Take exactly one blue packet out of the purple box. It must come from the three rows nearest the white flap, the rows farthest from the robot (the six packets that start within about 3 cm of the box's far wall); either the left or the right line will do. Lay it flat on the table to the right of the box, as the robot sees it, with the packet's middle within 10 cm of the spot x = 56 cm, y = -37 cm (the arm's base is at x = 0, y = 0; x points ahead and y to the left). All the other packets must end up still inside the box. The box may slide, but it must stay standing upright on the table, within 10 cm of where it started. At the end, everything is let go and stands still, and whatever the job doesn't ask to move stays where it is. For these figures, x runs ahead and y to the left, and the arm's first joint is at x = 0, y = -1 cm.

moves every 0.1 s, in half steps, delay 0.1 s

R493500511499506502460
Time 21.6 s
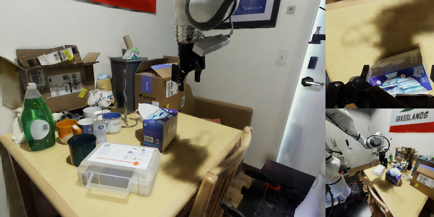C519 R526540419513596525428526436083e600434327

R489500520499512502460
R467504555497526505460
R448508588494538509460
R434518615491552512460
R427530626486564513460
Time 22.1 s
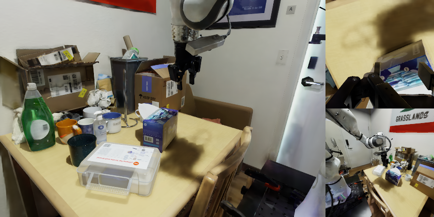C519 R522540425512596525420524445050e596435332

R427546627484574514465
R426554623482580514473
R428566615481582516482
R429574610483584516490
R437588597483580516500
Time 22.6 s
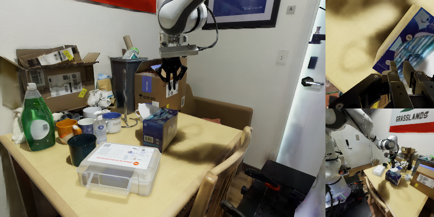C519 R510548446508599513402510485011e580441354

R444600586484578514500
R455600567484570512500
R463596554486562513500
R471582540491548510500
R477568531495536509500
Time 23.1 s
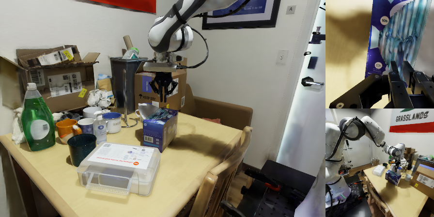C519 R502567458504600502404503528010e569453371

R484552523498524508500
R488538515498514506500
R493526513499510504500
R493518511499506504500
R495510511499506504500
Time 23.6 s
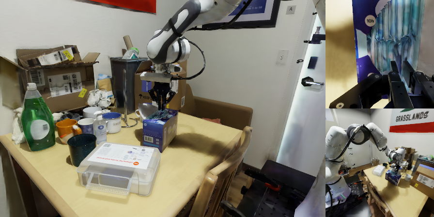C519 R500577460502600501407501538010e566459375

R495506509499506504500
R495504509499506504500
R495502509499506504500
R495500509
R495500509
R497500510
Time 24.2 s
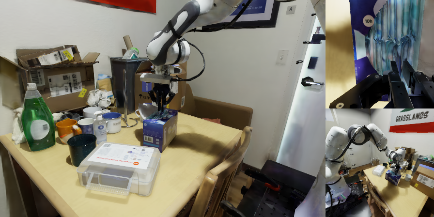C519 R500578461501600500408501538010e566459376

R498502508
R498502506
hold
hold
hold
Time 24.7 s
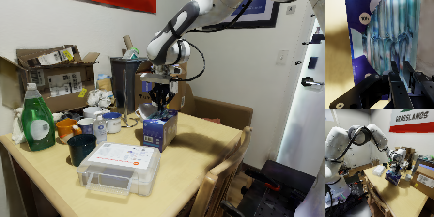C519 R500578462500600500409500540010e566460377

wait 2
R501504498
R501510498
R500514500
R500516500
R501516498
R501514498
R502512499
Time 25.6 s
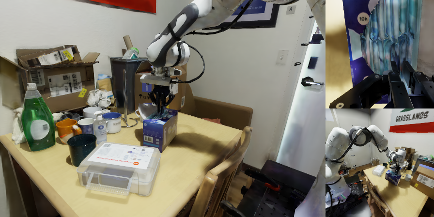C519 R500580462500600500409500540010e565461377

R502510499
R502508499
R503508497
R503508497
R505508497
R505508497
R505506497
R505506497
R505506497
R505506497
R505506497
R505506497
R505506497
R505506497
R505506497501500498489
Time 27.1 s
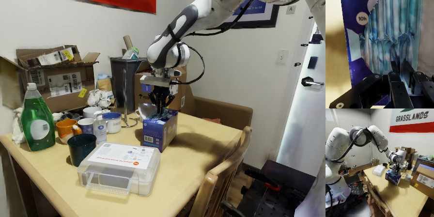C519 R499581462500600500409500540010e565461378

R505506497501500498489
R505506497499500498492
R503504495
R506500493
R508496494
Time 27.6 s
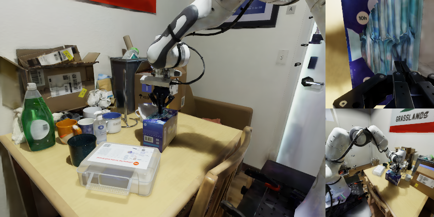C519 R500581462500600500409499541000e565461377

R512482493
R515468490
R517442490
R520416489
R516374488
R512342487
R508324486
R503320488
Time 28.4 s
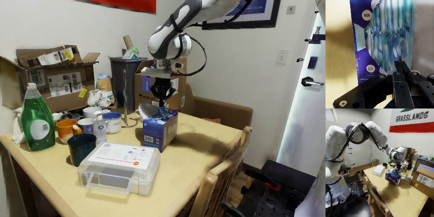C519 R501570463500600501409499541000e568457374

R501342490
R499366489
R499402489
R497426487
R497448487
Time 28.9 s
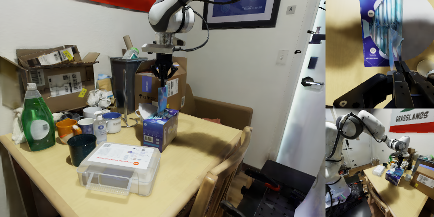C519 R501548463500600502409499541000e572451369

R497460487
R497464487
R497466487
R499468489
R500476492
